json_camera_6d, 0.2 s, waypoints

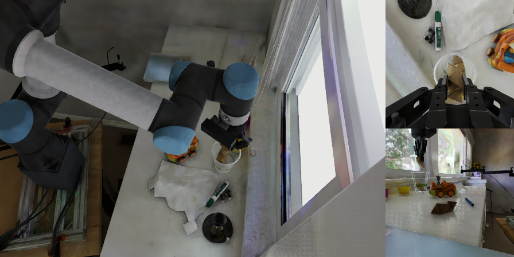R 103 44 857, 0 52 85, -78 -53 33, 20. Camera 933, 0 -52 -85
{"arm": {"position": [0.103, 0.044, 0.857], "rotation": [-0.625, 0.664, -0.410, -0.781, -0.534, 0.325], "gripper": 0.020}}

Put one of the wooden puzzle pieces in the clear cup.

{"arm": {"position": [0.107, 0.041, 0.859], "rotation": [-0.625, 0.665, -0.408, -0.780, -0.533, 0.327], "gripper": 0.000}}
